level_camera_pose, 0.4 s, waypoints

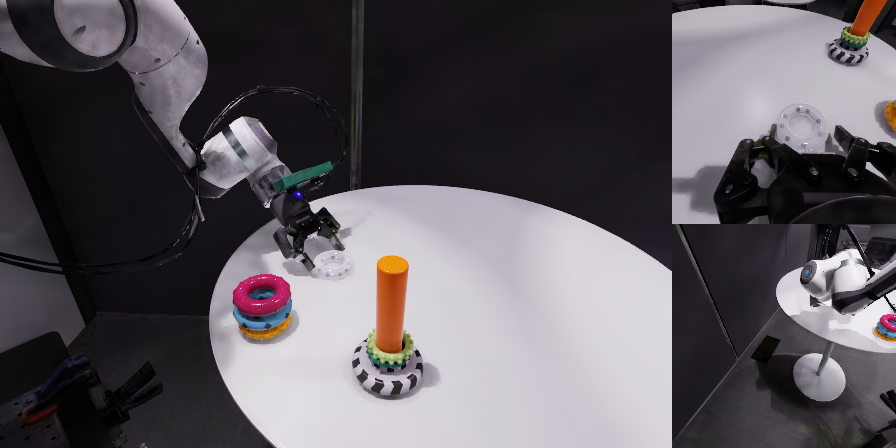R -25 463 683, 57 64 -52, -65 -3 -76, 88. Camera 481, -1 48 88, 100 2 0
R494616421557564448435497424088

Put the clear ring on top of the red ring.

R495618422559564451436499423088
